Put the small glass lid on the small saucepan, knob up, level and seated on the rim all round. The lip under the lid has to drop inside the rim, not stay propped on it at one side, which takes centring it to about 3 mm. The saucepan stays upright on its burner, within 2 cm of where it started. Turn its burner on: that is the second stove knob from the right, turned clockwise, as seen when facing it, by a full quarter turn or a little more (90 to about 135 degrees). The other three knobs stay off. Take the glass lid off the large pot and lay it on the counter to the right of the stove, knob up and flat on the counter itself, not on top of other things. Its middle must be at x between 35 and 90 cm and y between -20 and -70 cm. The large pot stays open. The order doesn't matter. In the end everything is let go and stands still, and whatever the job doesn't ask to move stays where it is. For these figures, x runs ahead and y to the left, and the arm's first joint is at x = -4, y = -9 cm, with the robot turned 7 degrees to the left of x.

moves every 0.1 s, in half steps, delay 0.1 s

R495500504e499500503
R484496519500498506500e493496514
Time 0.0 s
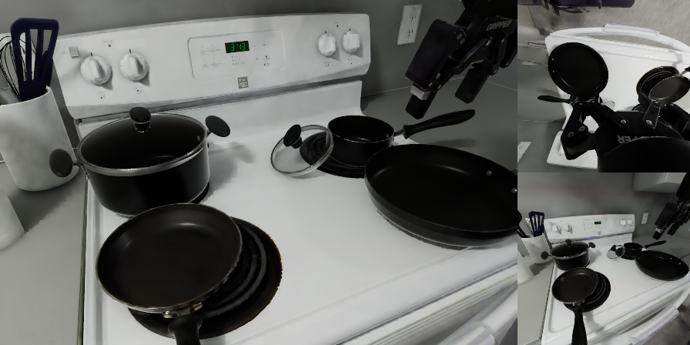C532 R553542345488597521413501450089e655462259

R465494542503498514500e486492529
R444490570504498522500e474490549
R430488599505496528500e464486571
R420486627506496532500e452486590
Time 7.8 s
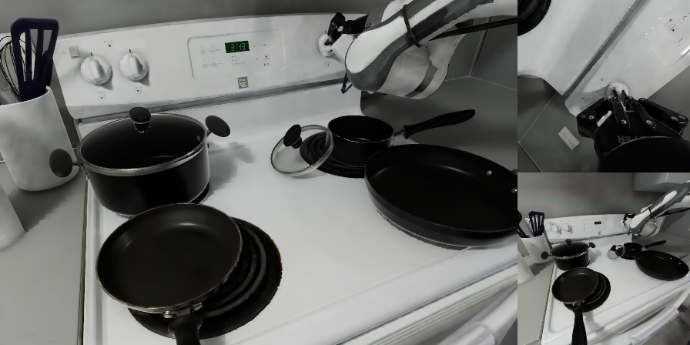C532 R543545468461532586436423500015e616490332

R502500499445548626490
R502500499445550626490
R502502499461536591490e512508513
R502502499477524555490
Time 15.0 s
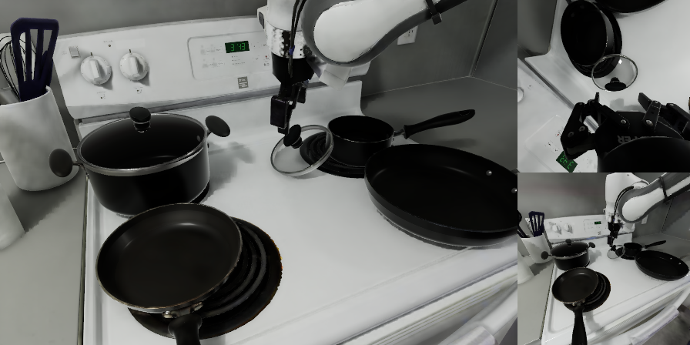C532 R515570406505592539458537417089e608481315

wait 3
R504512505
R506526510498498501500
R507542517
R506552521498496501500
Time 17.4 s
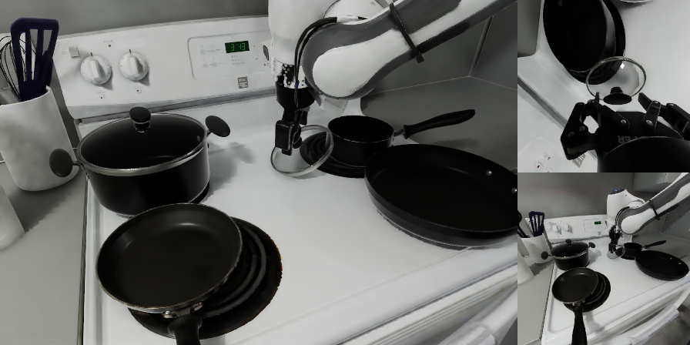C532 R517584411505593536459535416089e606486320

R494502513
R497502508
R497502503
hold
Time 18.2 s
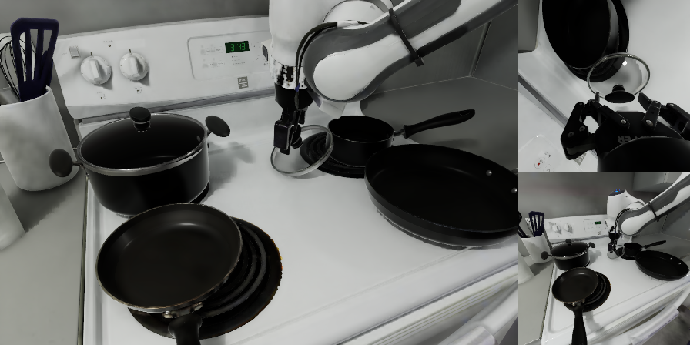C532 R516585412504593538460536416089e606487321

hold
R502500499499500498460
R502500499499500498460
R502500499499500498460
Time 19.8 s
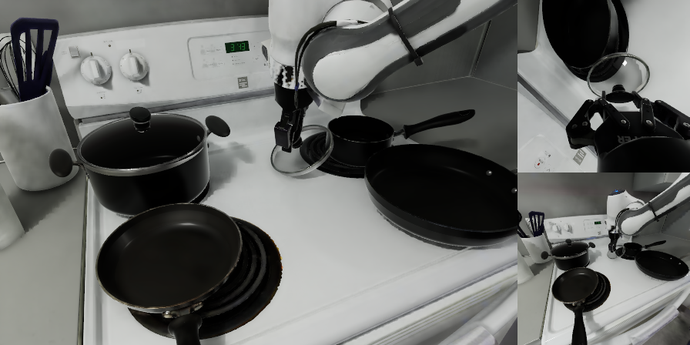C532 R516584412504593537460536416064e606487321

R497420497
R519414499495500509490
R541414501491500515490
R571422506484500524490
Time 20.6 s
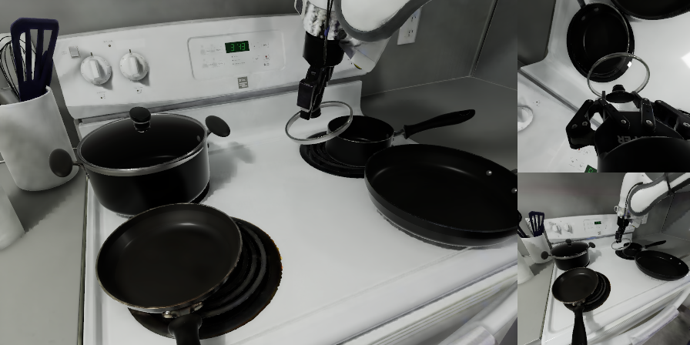C532 R528568417492596528453521414064e618478319

R591462491487500533490
R578476490490500530490
R570486491492502527490
R562494492493502525490
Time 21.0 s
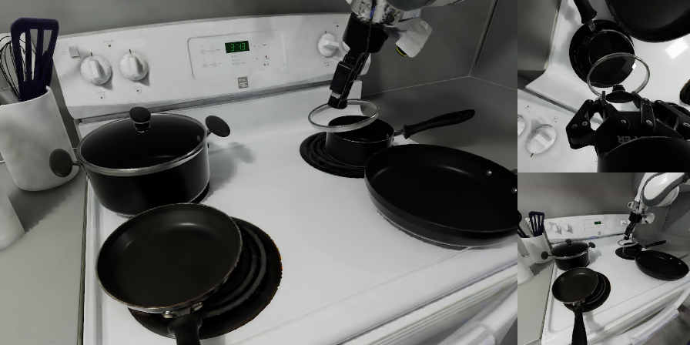C532 R541565419478596519450505414064e627473316

R559498496494502524490
R556500499496502523490
R555500502496502521490
R540494499500502515490
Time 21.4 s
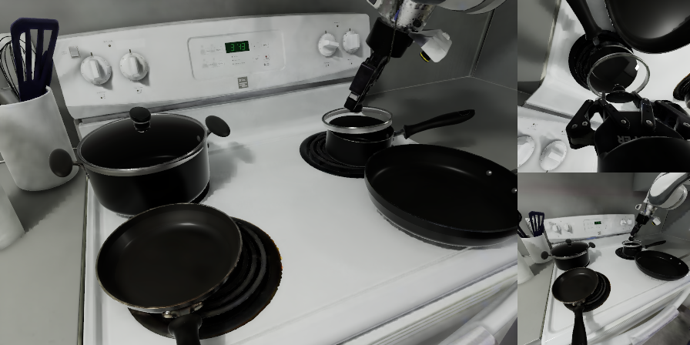C532 R549568419468594513449495414064e632471316

R525486498503502512490
R509480496506502509490
R502478495505502507490
R503478497507502506490
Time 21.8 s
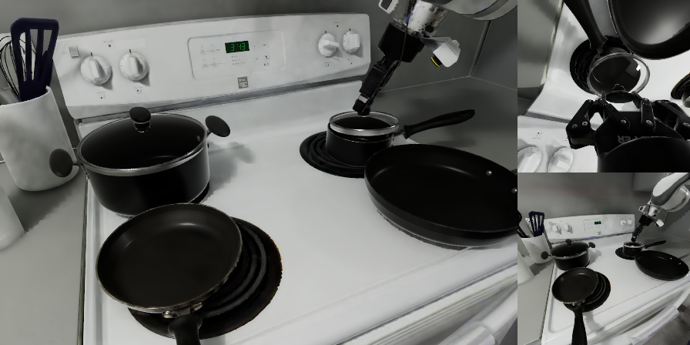C532 R553569420465593511449491414064e633470316

R506478498506504504490
R508482499506502504490
R509486496
R508494499
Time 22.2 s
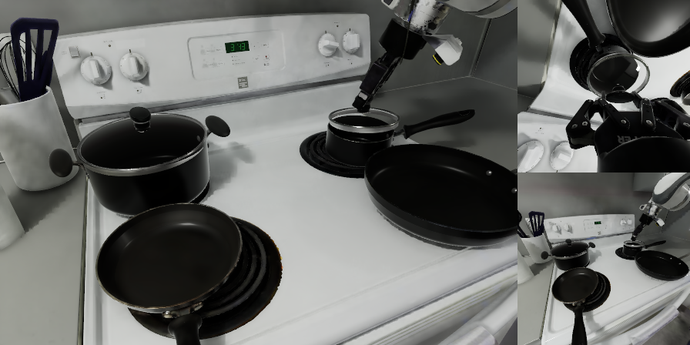C532 R553567419463592513449492414064e634469314

R504500500
R501504502
R497504503
R498502505
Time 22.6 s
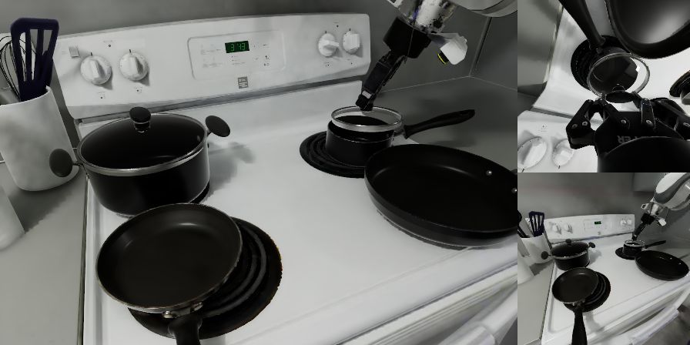C532 R554566419463592514449492415064e634469312

R496502506
R496502506
R495502504
R495500504
R495500504
R495500504
R493510505
R493518505
R491526506502500499490
R491528506
R493522505
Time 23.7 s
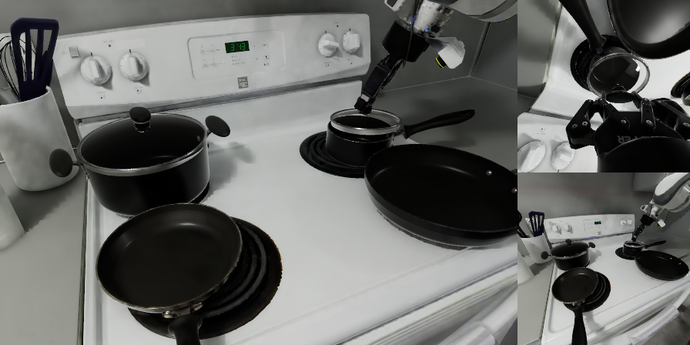C532 R553569419463592514449492415064e634469313

R496516506
R499510507
R499508509504500499490
R497508510506500498490
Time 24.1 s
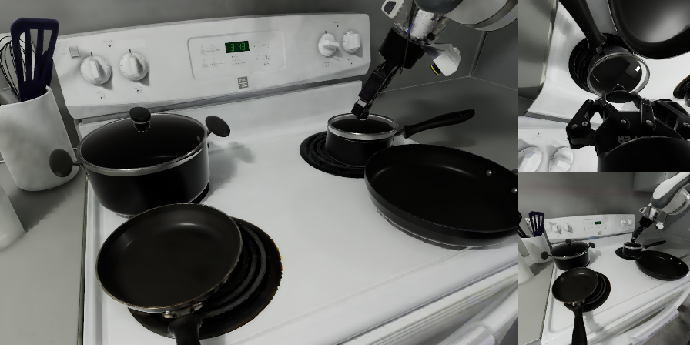C532 R552571420462592514448492415064e633470315

R499510507511498500490
R501514502513498501490
R504516494514498503490
R504516490515500505490
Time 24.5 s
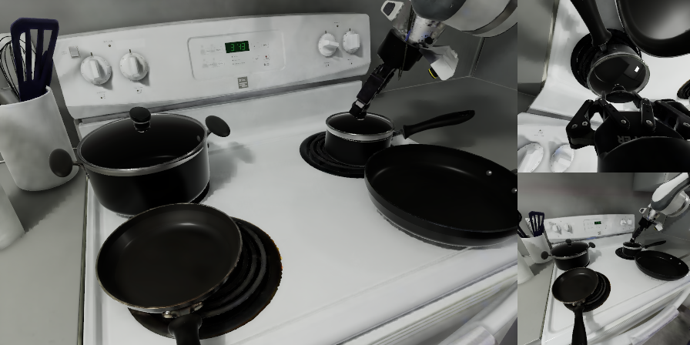C532 R552572422461590519449496414064e633471315

R503510486510500504490
R505504485507500501490
R506502483
R508500482
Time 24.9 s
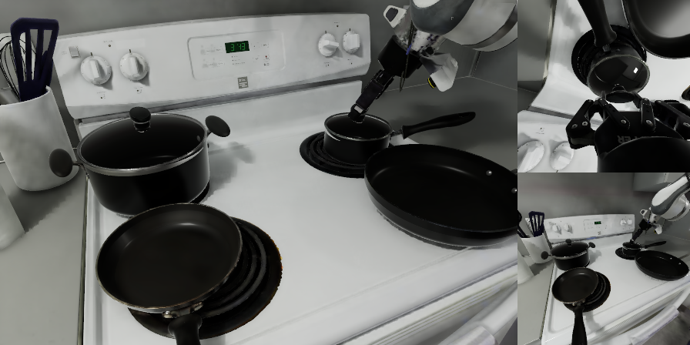C532 R552574422459588524449499414064e633470315

R508500482
R508500482
R507500484
R508500488
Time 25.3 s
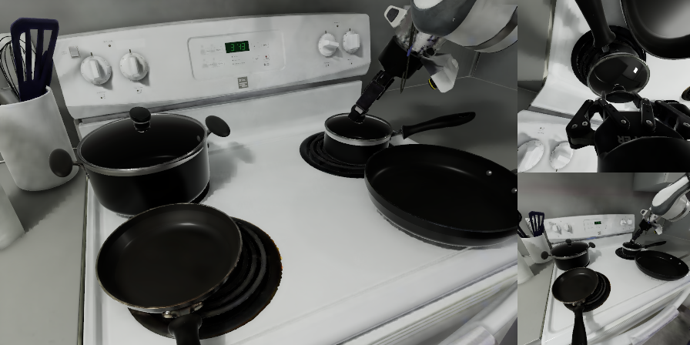C532 R552574421459588524449500414064e633470315

R505500491
R505500496
hold
hold
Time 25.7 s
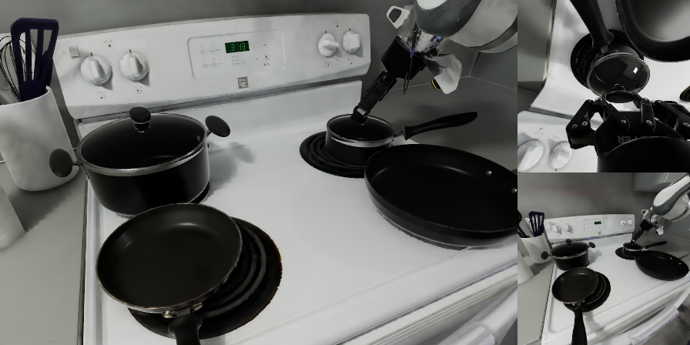C532 R552574420460588524449500414064e633469313

hold
hold
R499500503500500500525
R499500503500500500525
R499500503500500500525
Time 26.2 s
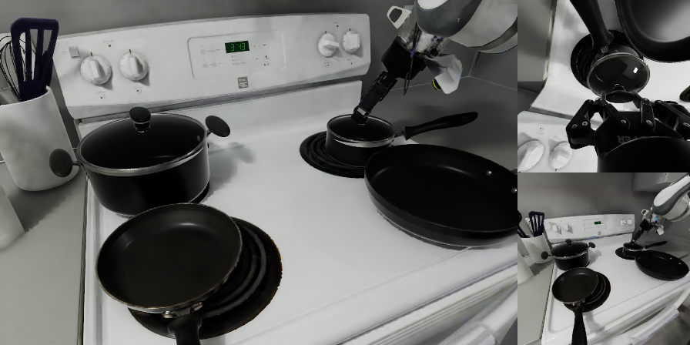C532 R552574420460588524449500414067e634469313

R499500503500500500518
R498502501500500500510
hold
hold
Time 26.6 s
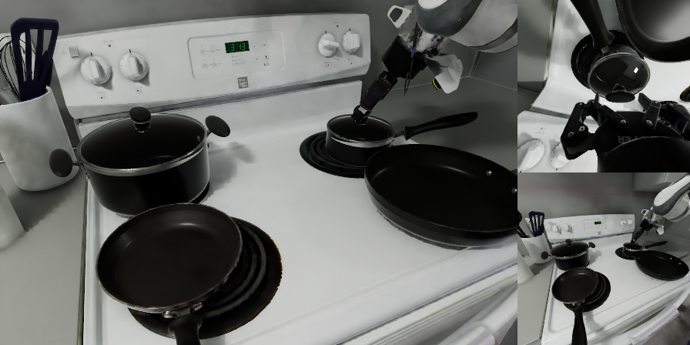C532 R553574420460588524449500414088e634469313

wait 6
R502480499
R506456498
R490424487500502500484
R475396476501504502484
R434406460501510504487
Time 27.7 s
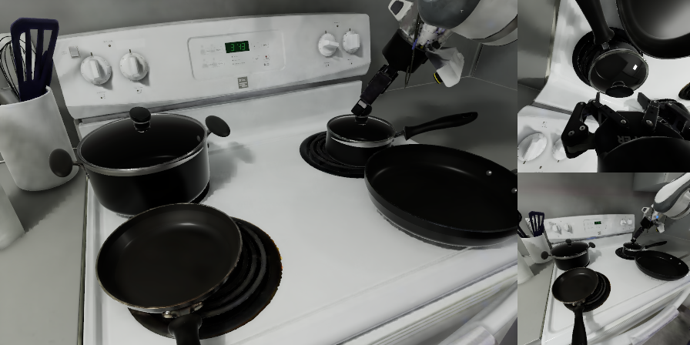C532 R552569420459588525449501414081e634468311

R400428445502516506500
R376456438504518505500
R367472442505520507500
R365476449507522508500
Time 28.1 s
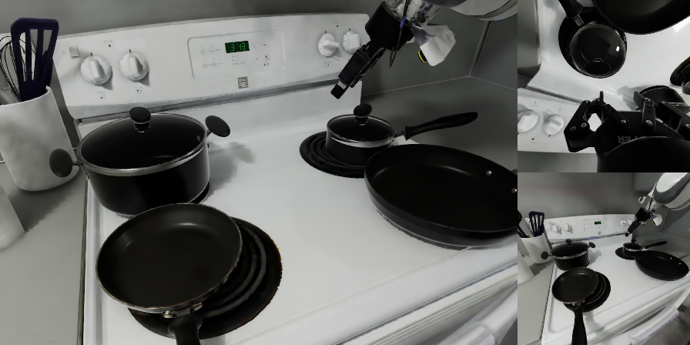C532 R537557412458586529444501417072e632466305

R366478457506522510500
R365478464506522510500
R363478469506522510500
R360478472508524510500
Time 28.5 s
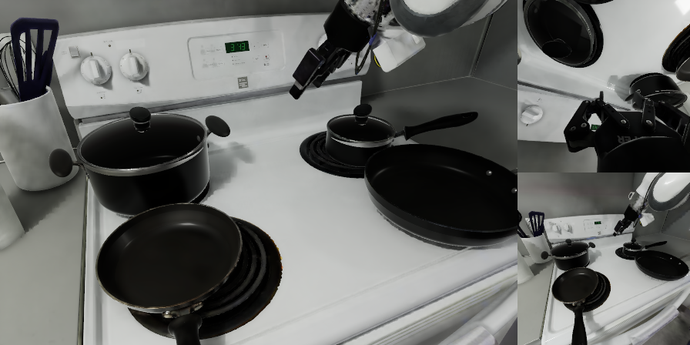C532 R517553402458583536437502422072e627467304

R357478471509524511500
R354480470509522511500
R353480471506522510500
R353480473506524510500
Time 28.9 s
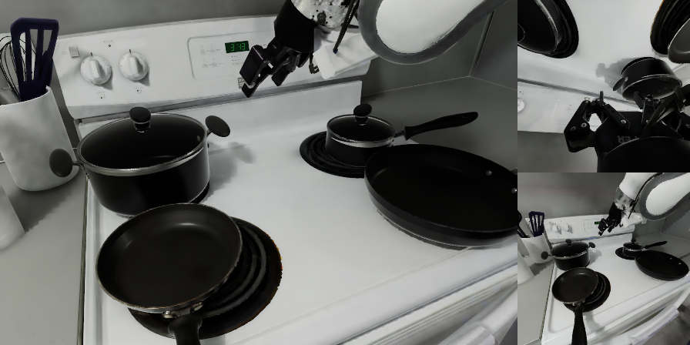C532 R496549393457579544430502428072e619470305

R354480475507524508500
R350482476509524507500
R348484477509524507500e386578494
R346496487510524509500e377596494
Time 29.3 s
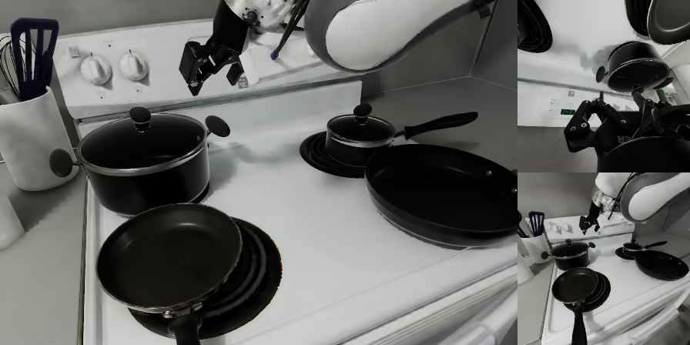C532 R476545385458576550424500435072e607477305

R343508494512524508500
R362518506511520506500
R380524518511518506500
R419520524510514504500
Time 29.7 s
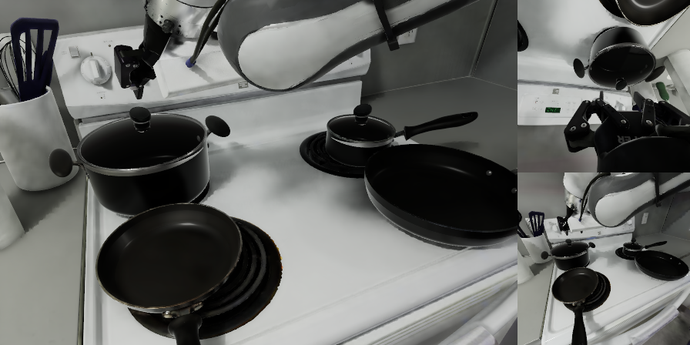C532 R456546381460573555419499442072e593487304

R450512526510510503500
R474504521507508501500
R487498516506506500500
R494496511506506500500
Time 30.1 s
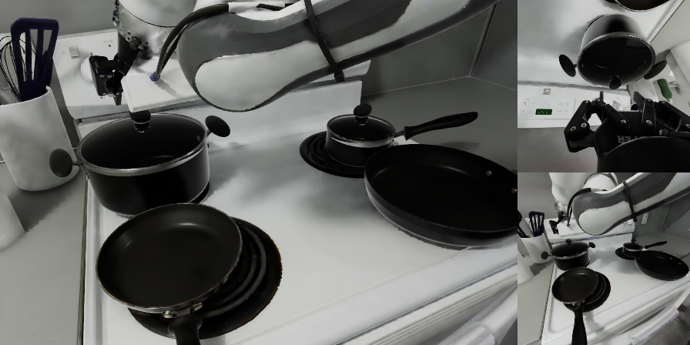C532 R449548383460571557417498444072e586496305

R494500507504506499500
R495504504504504499500
R496506501
R498504501
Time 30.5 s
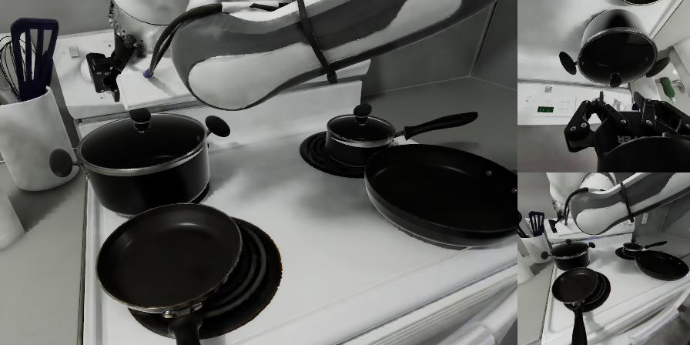C532 R448547384461570560416499446072e585498305

hold
hold
hold
hold
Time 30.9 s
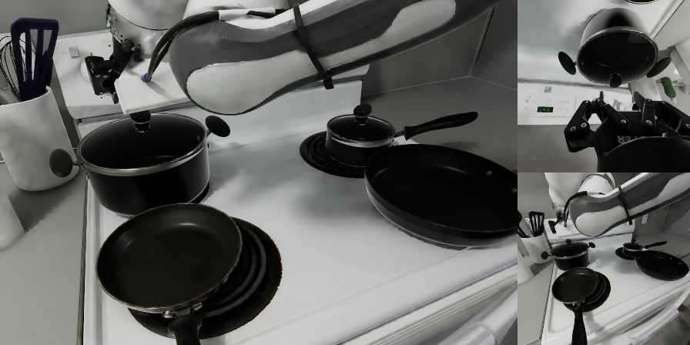C532 R448548384461570560416500446072e585499305

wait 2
R498514505500502500500
R494528511
R488542518500504500500
R483550522500506500500
R482538520
R480532519
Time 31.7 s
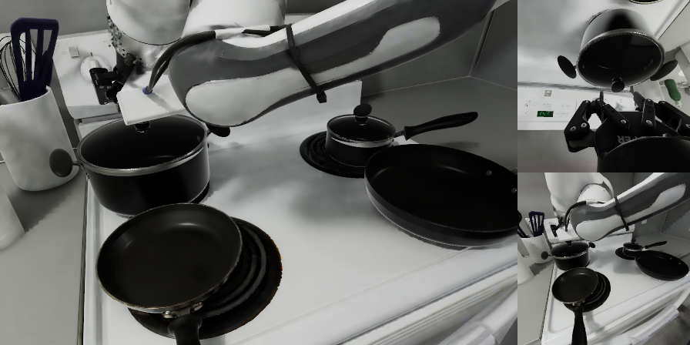C532 R448553386463570561415500448072e583502305

R480526519
R484516515
R485516517
R486516519
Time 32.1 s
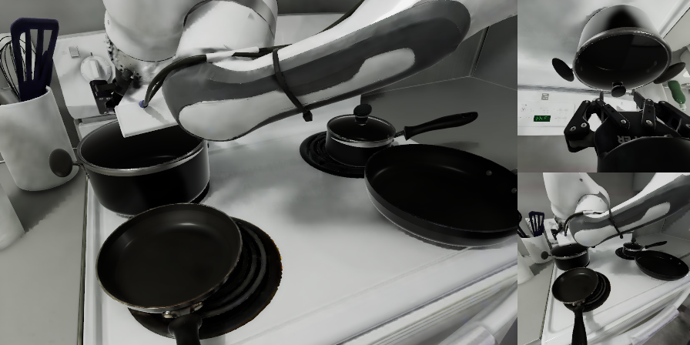C532 R446557388464570562414501449072e581507307

R486516519
R486518519
R486518519
R485518517
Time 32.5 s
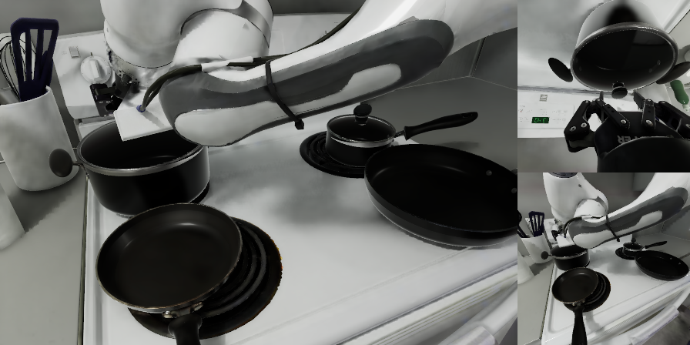C532 R445558390464569563414501450072e579511307

R486516514
R489512511
R491510506
R495506504496496500500
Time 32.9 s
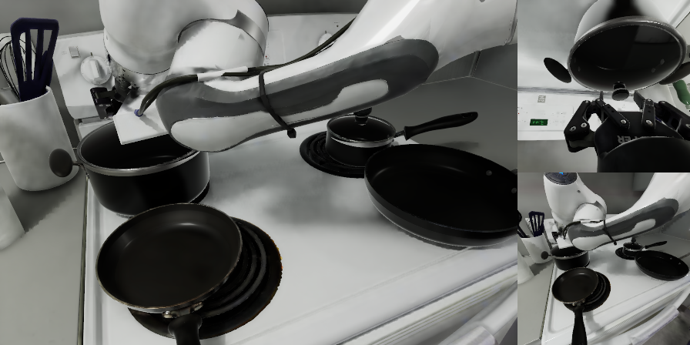C532 R444560391465569563413501450072e578514308

R496506501496496500500
R496504501496496500500
R496506501496496500500
R496506501
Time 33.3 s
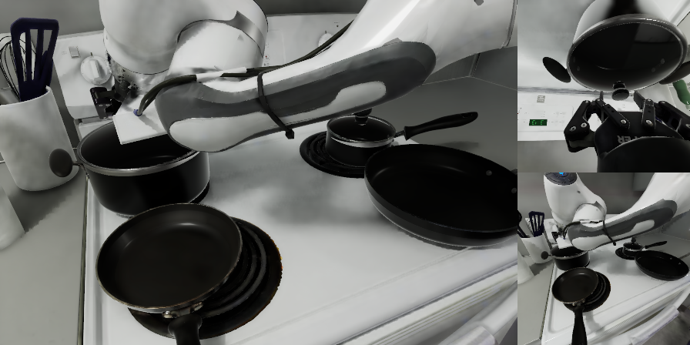C532 R444560392464569563413501450072e578515309

R498506501
R497504499
hold
hold
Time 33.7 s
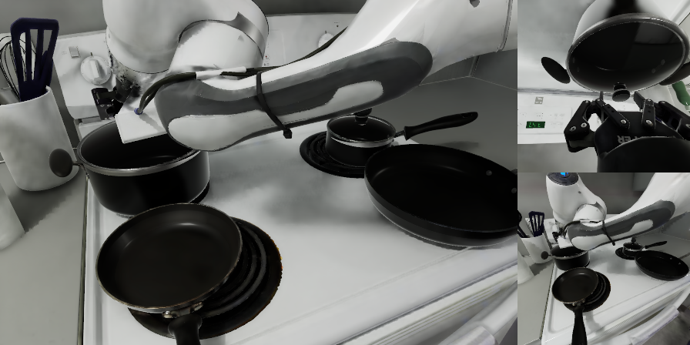C532 R443561392464570562414500449072e578516309

hold
hold
hold
hold
R502500499500500500460
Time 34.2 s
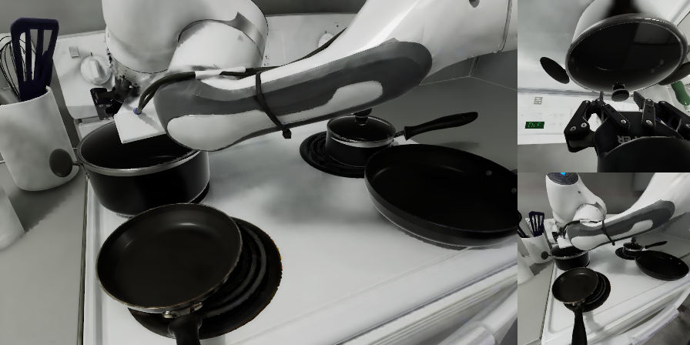C532 R443561392463570561414500449072e578516309

R502500499500500500460
R502500499500500500460
R502500499500500500460
R502500499500500500460
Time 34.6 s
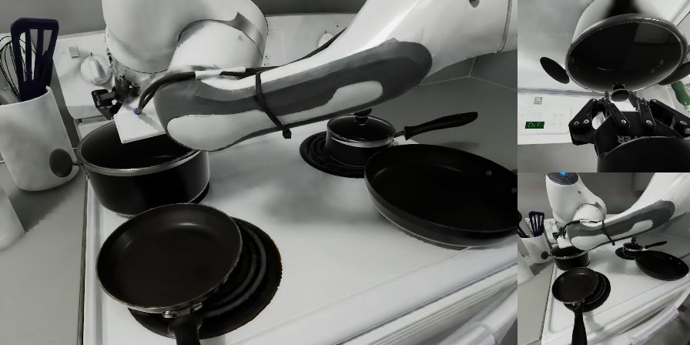C532 R443561392463570561414500449046e578516309

R502500499500500500460
R502500499500500500464
R502500499500500500464
R502500499500500500464
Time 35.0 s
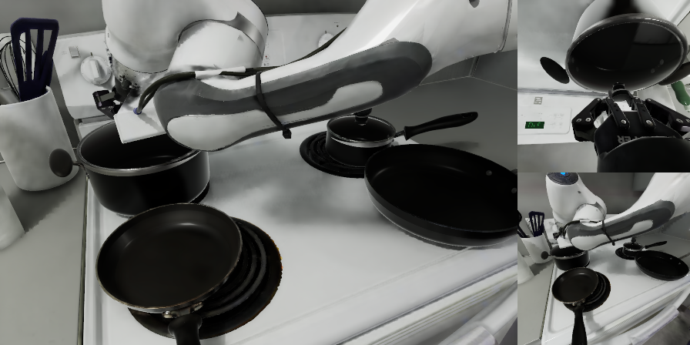C532 R443561392463570561414500449036e578516309

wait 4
R501478497
R503458497
R516438496
R526416496
R567408501497502499490
R606406507
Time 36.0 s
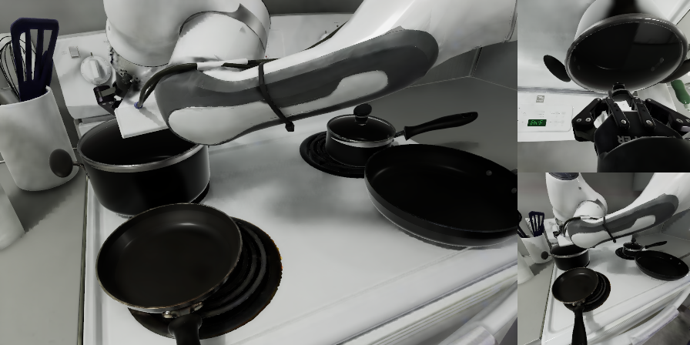C532 R445558392464570561414500449036e580512309

R643416513497502499490
R666424517497504499490
R687444520497506497490
R698466520496506495490
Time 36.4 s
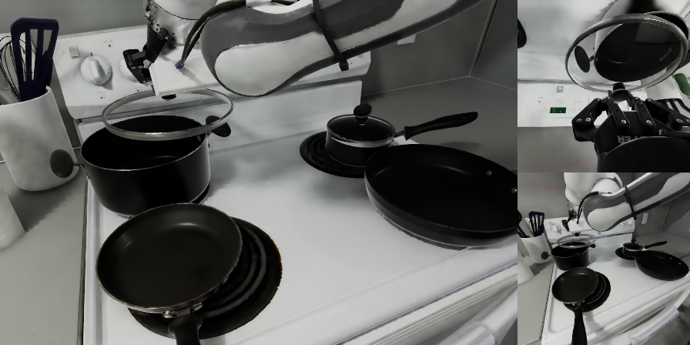C532 R460547396464571560413499450036e590494308

R701478527496504495490
R696470538497504499490
R692462548500502500490
R686456555500502500490
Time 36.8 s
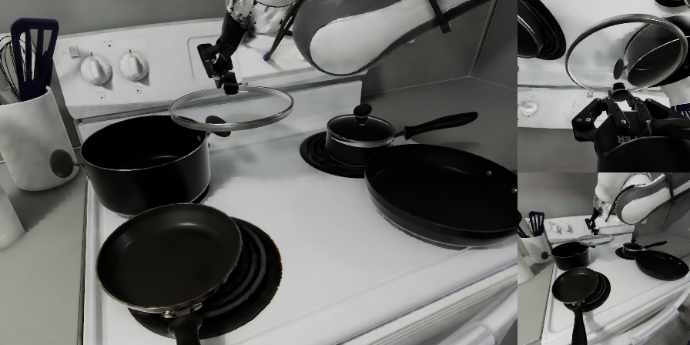C532 R488548403469575559411500454036e606478306

R680454557
R672454558499502503490
R668452559
R665450563501502502490
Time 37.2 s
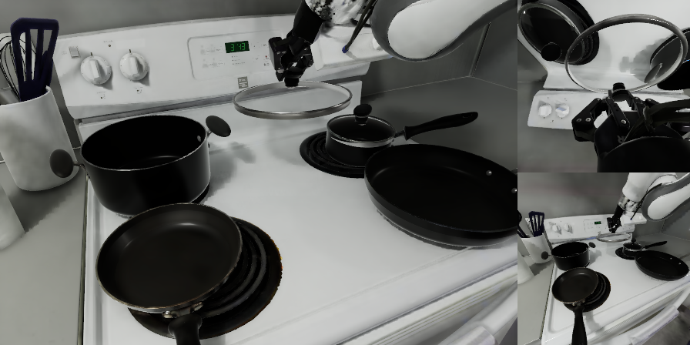C532 R516548412472577557410500456036e620469304

R662450566501502502490
R661448569
R658446570503502503490
R656446573503502503490
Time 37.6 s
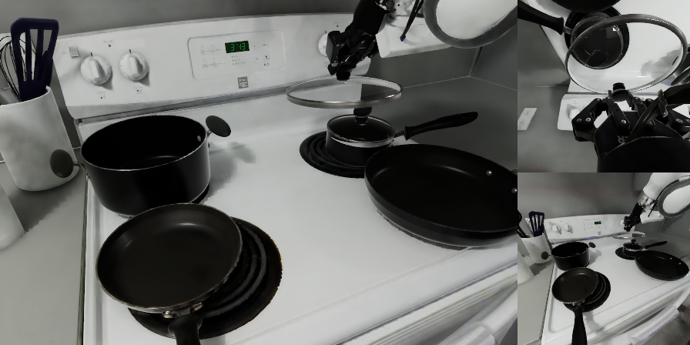C532 R543549422475580555409500459036e630465301

R655446575
R654446578505500502490
R653448585506500504490
R652450590508500503490
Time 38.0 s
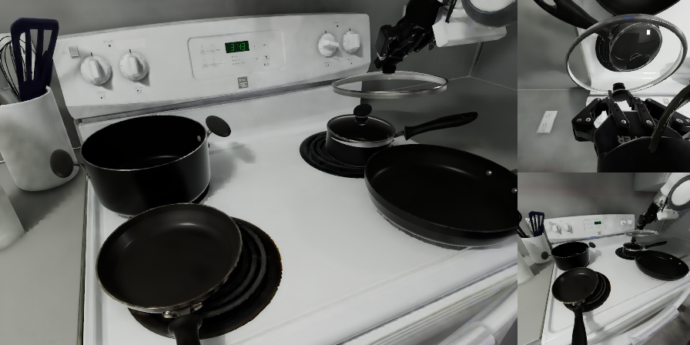C532 R569549431477581553408499461036e636463300

R647452596510500503490
R644456602512500502490
R638460608512500504490
R633466617514498503490
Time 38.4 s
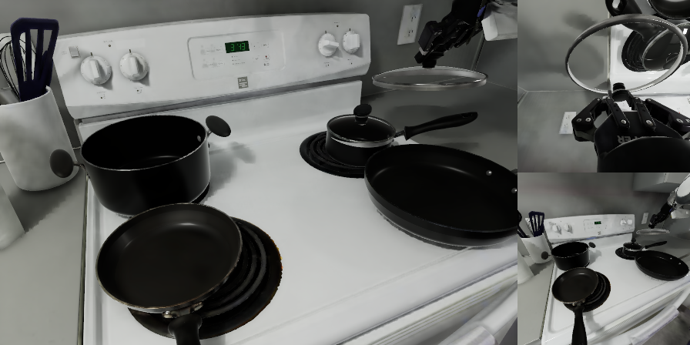C532 R594549441477581554407498463036e640463301

R629470629516498502490
R627474639516498502490
R625476646516498502490
R623478651517496504490
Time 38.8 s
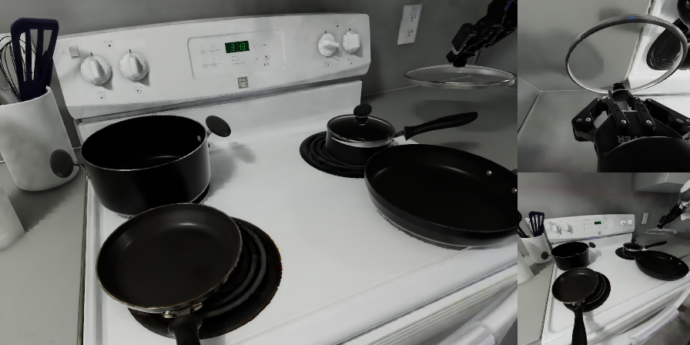C532 R617552453477579556407498464036e641465307

R614492648519494503490
R604504646519494505490
R577530627519494503490
R551550611517496504490e507568598
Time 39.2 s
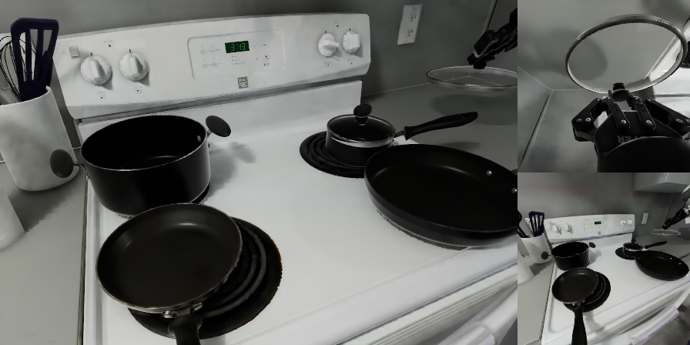C532 R637558466476576560407499464036e643471319

R523566590517496504490e503566587
R506572579517496504490
R498554570519496503490
R498536564516498502490
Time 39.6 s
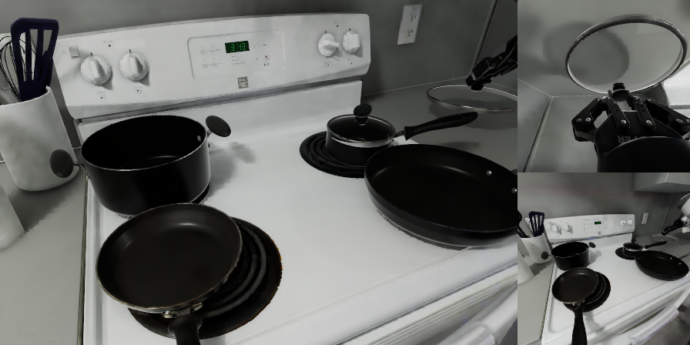C532 R643575472473575561407497463036e644479330

R500514560515498500490
R502502558515500500490
R501482556515500500490
R500468554513500501490
